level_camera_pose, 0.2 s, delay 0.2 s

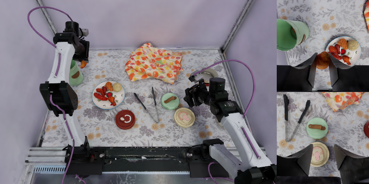R 244 756 435, -43 58 69, 83 -5 56, 54. L -304 706 636, 0 86 52, 100 4 -6, 26. Camera 937, -1 86 52, 100 2 0
R561689359457558569583495556054 L424677409500586552600504494026

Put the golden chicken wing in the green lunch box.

R548681365455552572584498554045 L410674414494584554600502507000
